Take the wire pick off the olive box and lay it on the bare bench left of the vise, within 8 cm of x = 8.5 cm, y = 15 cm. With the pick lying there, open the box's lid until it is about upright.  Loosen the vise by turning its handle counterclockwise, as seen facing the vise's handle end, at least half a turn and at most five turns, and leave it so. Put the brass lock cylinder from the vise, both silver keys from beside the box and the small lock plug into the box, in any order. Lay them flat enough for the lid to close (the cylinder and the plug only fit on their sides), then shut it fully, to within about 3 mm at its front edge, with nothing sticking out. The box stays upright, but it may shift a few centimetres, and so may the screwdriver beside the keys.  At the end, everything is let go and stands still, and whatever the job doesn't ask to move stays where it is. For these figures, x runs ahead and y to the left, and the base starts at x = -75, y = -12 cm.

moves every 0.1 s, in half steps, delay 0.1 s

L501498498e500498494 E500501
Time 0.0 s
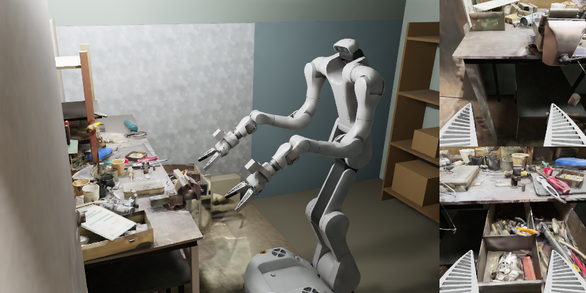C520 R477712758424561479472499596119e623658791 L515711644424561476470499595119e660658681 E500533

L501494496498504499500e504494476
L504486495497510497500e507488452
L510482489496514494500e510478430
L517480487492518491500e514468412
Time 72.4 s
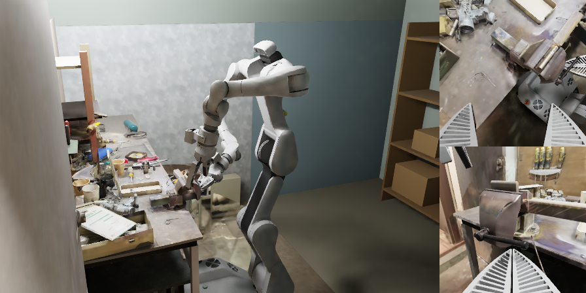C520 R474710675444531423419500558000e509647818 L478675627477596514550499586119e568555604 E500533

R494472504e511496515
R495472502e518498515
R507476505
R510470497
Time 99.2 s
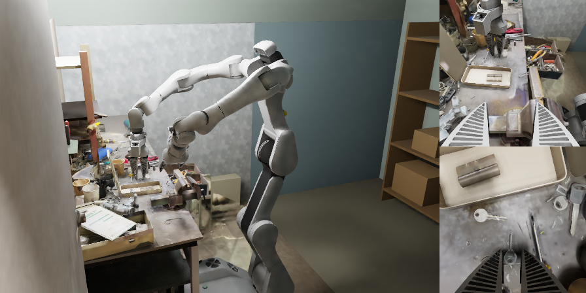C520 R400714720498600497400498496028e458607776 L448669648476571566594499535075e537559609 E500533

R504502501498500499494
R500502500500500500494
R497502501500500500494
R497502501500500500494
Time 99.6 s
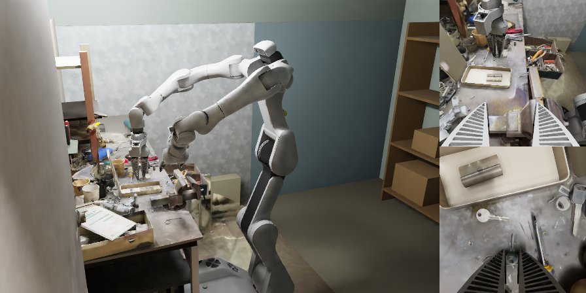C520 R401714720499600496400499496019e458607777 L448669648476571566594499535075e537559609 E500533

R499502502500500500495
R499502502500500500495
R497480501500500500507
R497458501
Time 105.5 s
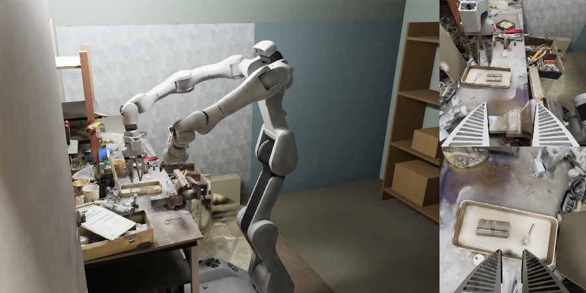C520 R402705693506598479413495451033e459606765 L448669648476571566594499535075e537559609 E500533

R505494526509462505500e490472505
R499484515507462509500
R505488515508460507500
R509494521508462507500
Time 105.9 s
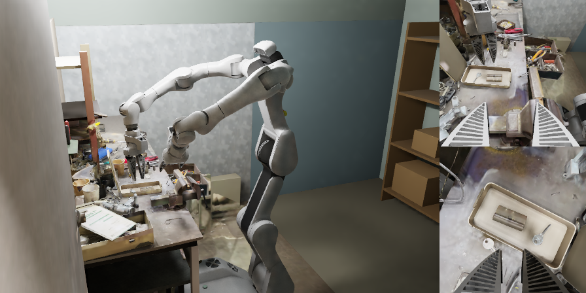C520 R404705699506599489433496426033e458602766 L448669648476571566594499535075e537559609 E500533

R503494514505478504500e493482508
R500494513503482503500
R499492508503478503500
R501494509503478503500
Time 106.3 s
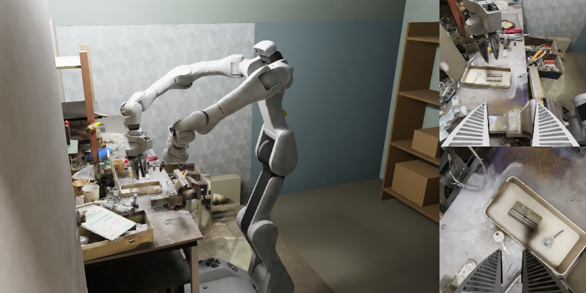C520 R405705702506600493444497417033e457600767 L448669648476571566594499535075e537559609 E500533

R501496509503484503500
R501496509503486503500e492476505
R500498511503484503500e492474504
R499490502502482505500
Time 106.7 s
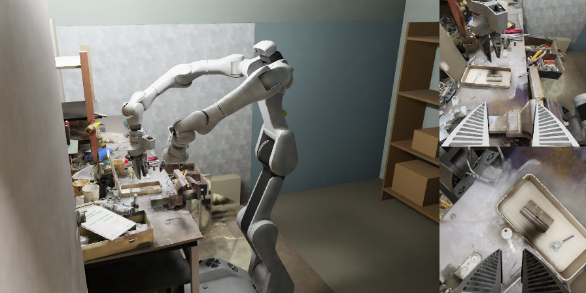C520 R406705706504600497456499410033e457597767 L448669648476571566594499535075e537559609 E500533

R503492499501488503500
R500494500
R495498502
R494498504
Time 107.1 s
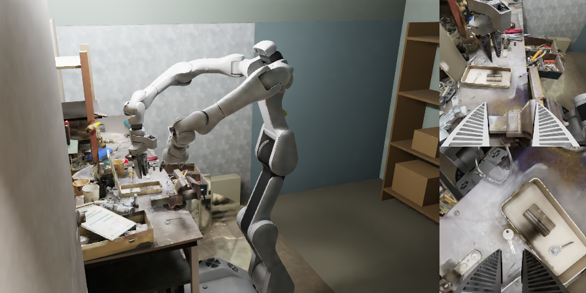C520 R407704705504600497461499408033e456595767 L448669648476571566594499535075e537559609 E500533

R496498505
R497500503
R495498502
hold
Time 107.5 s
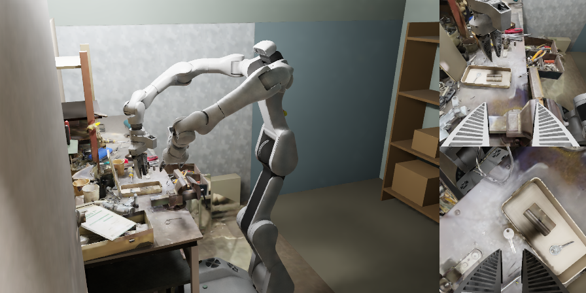C520 R406704705503600497461499408033e456595768 L448669648476571566594499535075e537559609 E500533

hold
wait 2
R499518502500498500495
R499534502500496500495
R504536501500496500494
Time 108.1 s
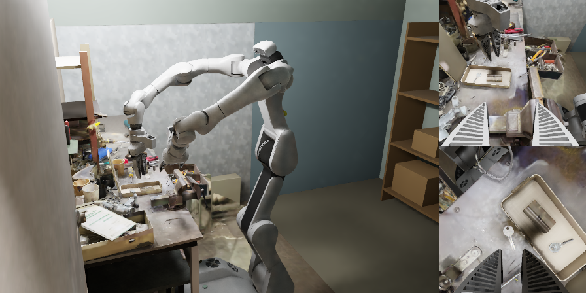C520 R405705706503600497462499408030e456596767 L448669648476571566594499535075e537559609 E500533

R504532500501498498494
R503526499501498498495
R507524498e504510489
R508520496e502504494
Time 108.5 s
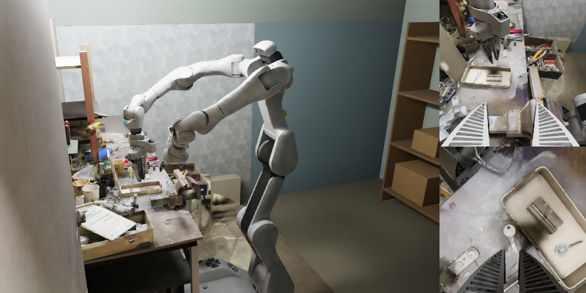C520 R406712707503600499464500407022e458600764 L448669648476571566594499535075e537559609 E500533

R502510490
R502510490
R507516494
R508514495
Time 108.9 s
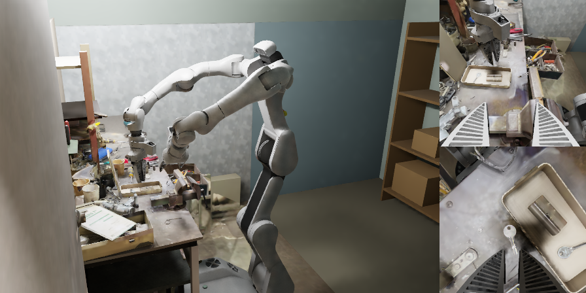C520 R405713707502600499464499407022e459602763 L448669648476571566594499535075e537559609 E500533

R508514495
R506514496
R506510496
R506506496
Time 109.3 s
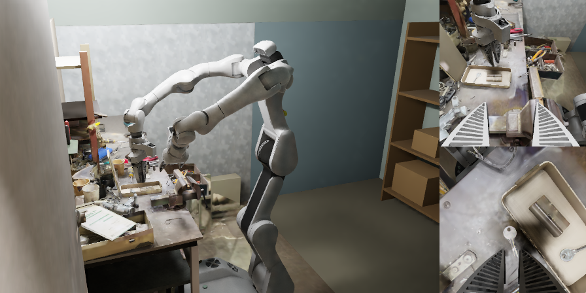C520 R405714707503600498464499407022e459603762 L448669648476571566594499535075e537559609 E500533

R504504495
R504504495
R506504496
R506504496
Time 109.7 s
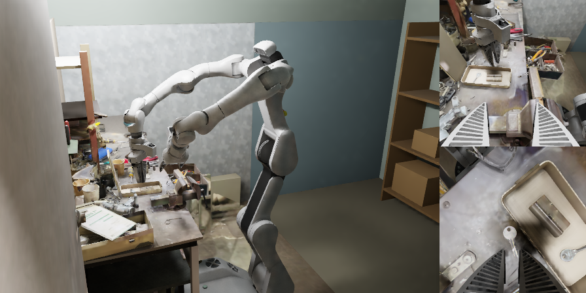C520 R405714707503600498464499407022e460604762 L448669648476571566594499535075e537559609 E500533

R504504495
R504504495
R506504496e497496503
R506504496e496494505
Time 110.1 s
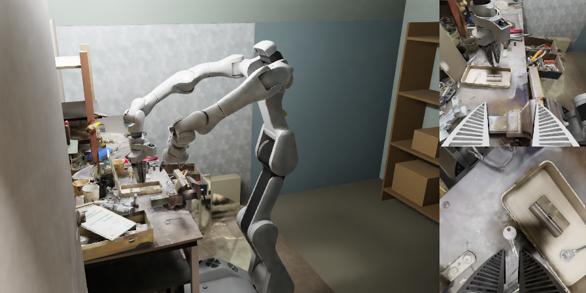C520 R405714707503600498463499407022e460604762 L448669648476571566594499535075e537559609 E500533

R504502495
R504502495
R506504496
R503504499
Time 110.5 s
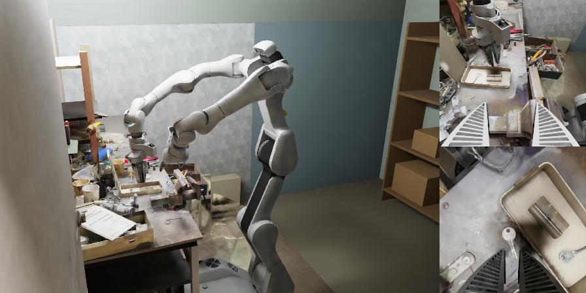C520 R405714706503600498464499407022e459603762 L448669648476571566594499535075e537559609 E500533

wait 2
R503504499
R503504499
R503504499
R503504499
R503504499
R503504499
R503504499
R503504499500502500495
R503504499500502500495
R503502499498500499494
R504500501499500497494
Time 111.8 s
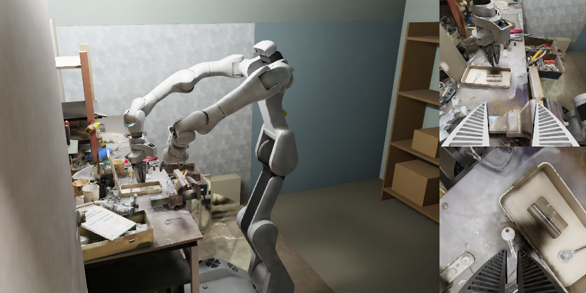C520 R406715706503600497464499407016e459602762 L448669648476571566594499535075e537559609 E500533

R499498504500500500494
R500498500500502500495
R497498501500502500495e501506496
R495500502500502500495e503510493
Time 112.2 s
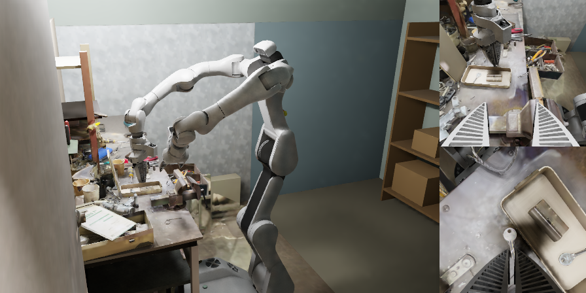C520 R406714705503600497464498407005e459602763 L448669648476571566594499535075e537559609 E500533

R497506507
R497504507
R500498496
hold
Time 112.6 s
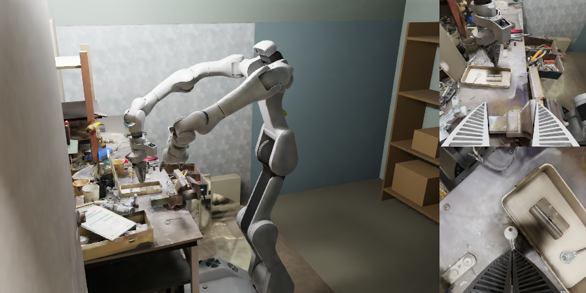C520 R406714706503600498464499407000e459602764 L448669648476571566594499535075e537559609 E500533

R497490501
R495480509
R493466508
R492460505
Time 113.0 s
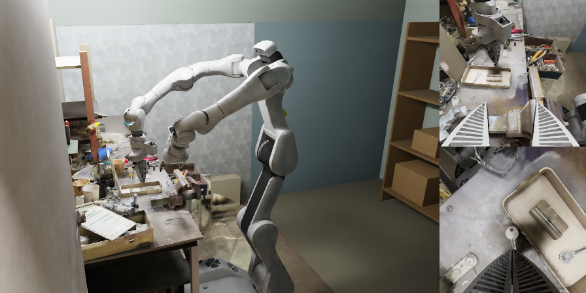C520 R406712707504600497464499407000e458600765 L448669648476571566594499535075e537559609 E500533

R492454504e486448508
R495450502e486444508
R492460493
R494484493
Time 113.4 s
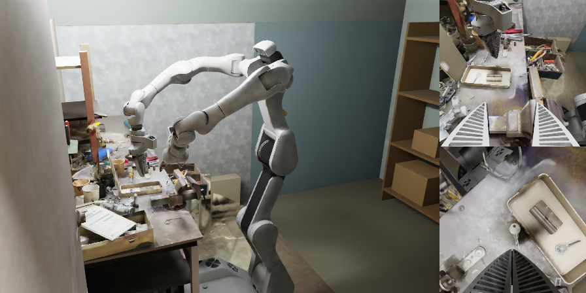C520 R406704707503600497464499407000e456591767 L448669648476571566594499535075e537559609 E500533

R496498499
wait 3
R500514496502490505520
R502530490504482508520
R503524493502484505515
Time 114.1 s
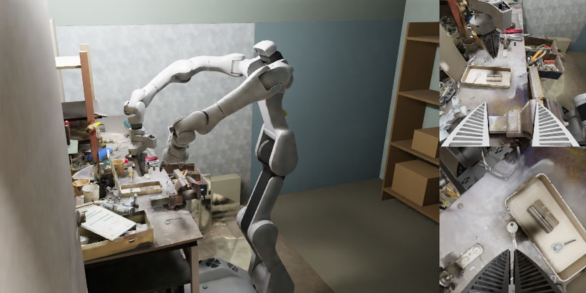C520 R405705707501600498467498406011e455590767 L448669648476571566594499535075e537559609 E500533

R506526496503488503500
R503528499502488505500
R505524498501490503500
R504522501
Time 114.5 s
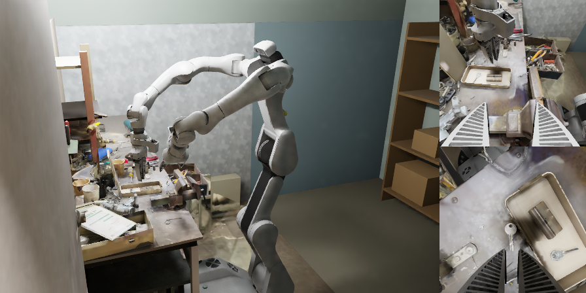C520 R405709705498600499474498403019e456592765 L448669648476571566594499535075e537559609 E500533

R501522503
R503520503
R504516501
R501514503
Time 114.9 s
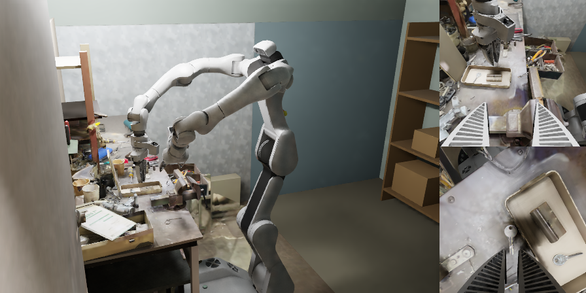C520 R405712705498600499475498403019e457594764 L448669648476571566594499535075e537559609 E500533

R501514503
R501516503
R502516501
R504512501
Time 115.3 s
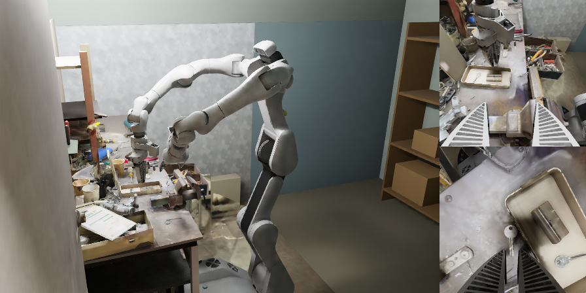C520 R405714705497600499475498403019e457596764 L448669648476571566594499535075e537559609 E500533

R504506501
R501504503
hold
hold
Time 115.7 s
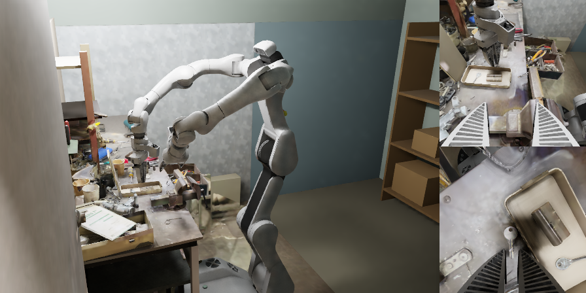C520 R405714705498600499475499403019e457597763 L448669648476571566594499535075e537559609 E500533

hold
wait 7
R502502501502500501495
R502502501502500501495
R500502500500500500492
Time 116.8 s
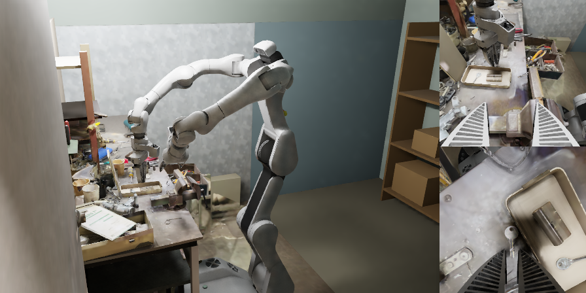C520 R406715705497600500476499403016e457597763 L448669648476571566594499535075e537559609 E500533

R500502500500500500493
R500502500500500500495
R500502500500500500495
R499502502500500500495
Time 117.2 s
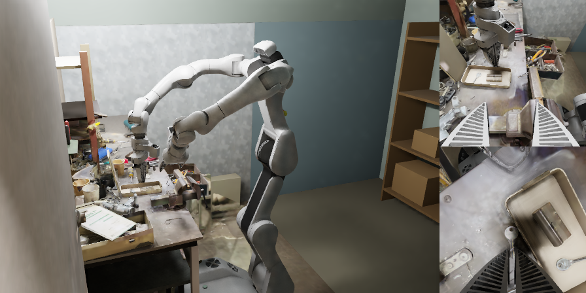C520 R406715705497600499476499403009e457596763 L448669648476571566594499535075e537559609 E500533

R499502502500500500495
R499502502500500500506
hold
hold
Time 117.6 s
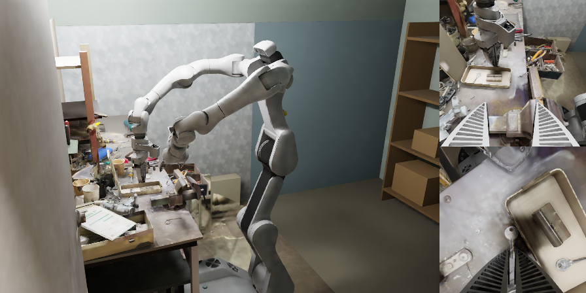C520 R406715705497600499476499403009e457596764 L448669648476571566594499535075e537559609 E500533

hold
R497492503
R496484505
R495472507
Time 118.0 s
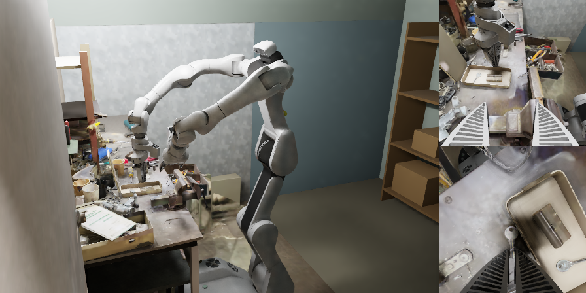C520 R406714705498600499476499403009e457595764 L448669648476571566594499535075e537559609 E500533

R492464505
R492452504
R493444502
R491462501
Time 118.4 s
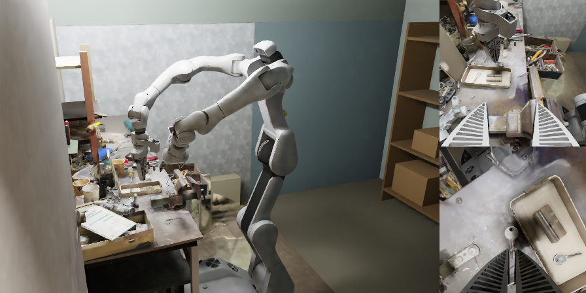C520 R406706706498600500477499403009e455590766 L448669648476571566594499535075e537559609 E500533

R492482499
R496496499
R496496499
R498496499
hold
R496498499
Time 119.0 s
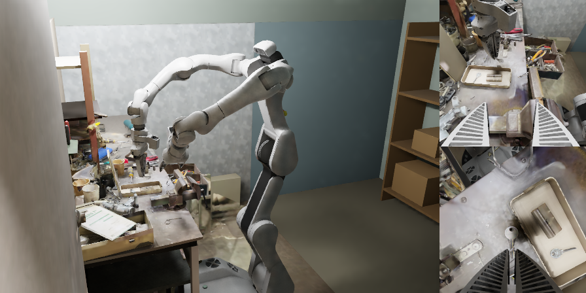C520 R406704706497600500476499403009e455587767 L448669648476571566594499535075e537559609 E500533

hold
hold
hold
hold
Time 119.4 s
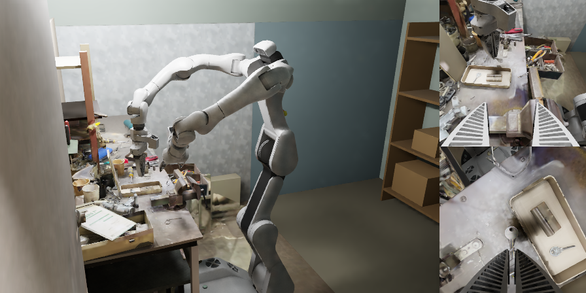C520 R405704706497600499476499403009e455587767 L448669648476571566594499535075e537559609 E500533

R500502494498510499500
R498500489496522499500
R497500486494532498500
R495502485493536497500
R494502487493538497500
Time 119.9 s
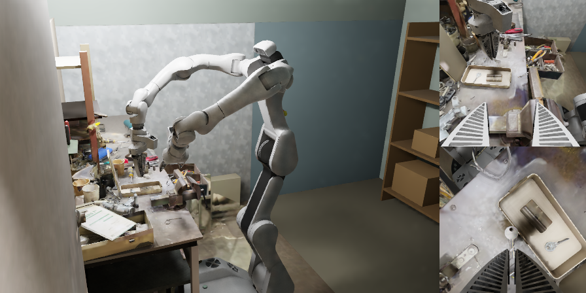C520 R404703703498600496457495410009e455587768 L448669648476571566594499535075e537559609 E500533

R496504488493538497500
R495504485493538497500
R495502485493538497500
R495504485493538497500
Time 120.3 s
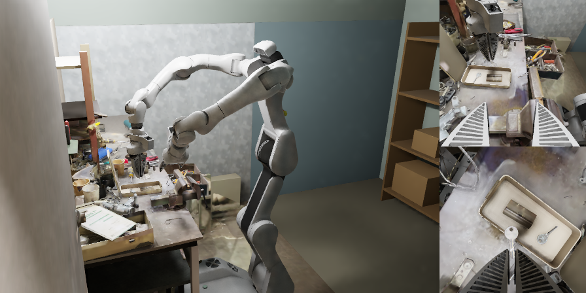C520 R404703700498600491434492425009e455587769 L448669648476571566594499535075e537559609 E500533

R495504485493538497500
R495504485493538497500
R494504487493538495500
R494504487493538495500
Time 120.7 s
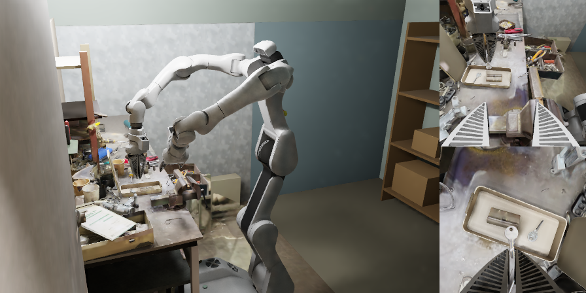C520 R403703697498599486418490443009e455587769 L448669648476571566594499535075e537559609 E500533

R492504486494540498500
R494504487494540498500
R496506488493538497500
R495506490493536497500
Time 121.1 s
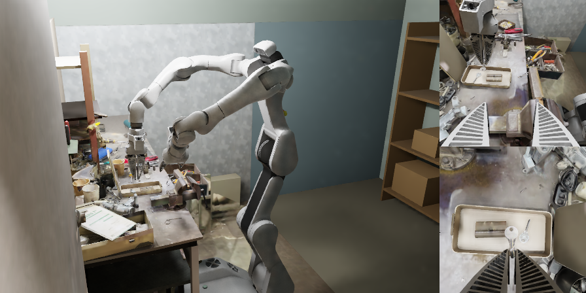C520 R402702693495598481406489469009e455589768 L448669648476571566594499535075e537559609 E500533

R496506492495538496500e500504494
R495506490495538496500e501504492
R492504488494536498500
R492502486494538498500
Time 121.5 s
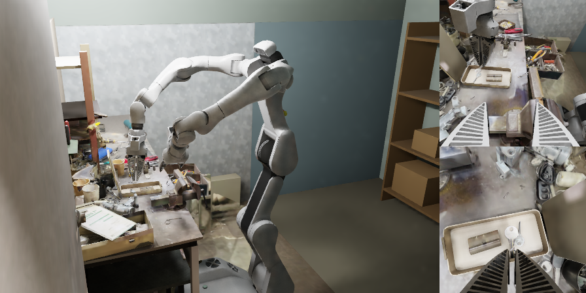C520 R401702689492597478400491496009e455590768 L448669648476571566594499535075e537559609 E500533

R495506492494540498500
R495508492494538498500
R496508494495538496500
R496508494495538496500
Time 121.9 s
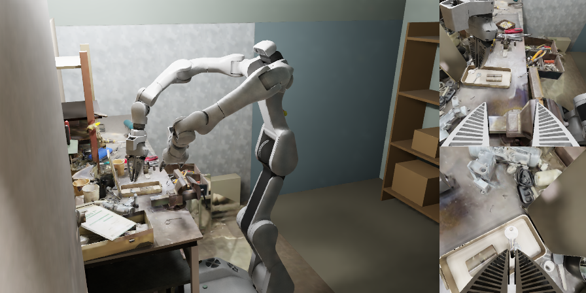C520 R400702685487596475403493524009e456593766 L448669648476571566594499535075e537559609 E500533

R494508493495538496500
R496514494493538495500
R496516494494538498500
R497530503499522497500
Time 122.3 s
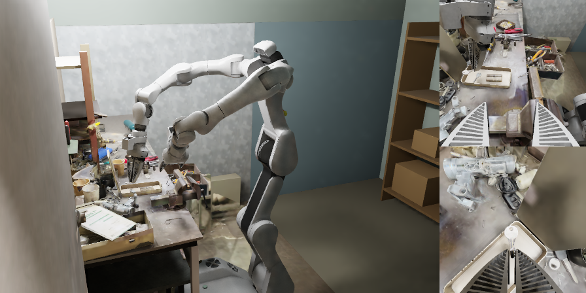C520 R398701682482595473413498549009e457598765 L448669648476571566594499535075e537559609 E500533

R501538509501508498500
R500534504
R498526499
R498520499
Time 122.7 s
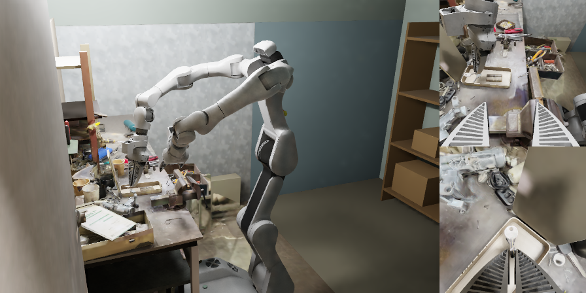C520 R399707682482595474417499556009e458602764 L448669648476571566594499535075e537559609 E500533

R495518502
R495516502
R495516502
R496516500
